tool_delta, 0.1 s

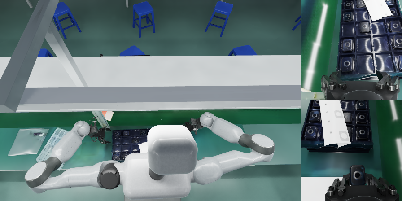R 257 1329 452, -45 89 0, -8 -4 100, 39. L -297 1309 404, 50 86 10, 4 10 -99, 89. Camera 1456, 1 87 49, 100 -1 0

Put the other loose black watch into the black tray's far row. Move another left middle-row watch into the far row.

R563505518500500499488 L500500500500500500501
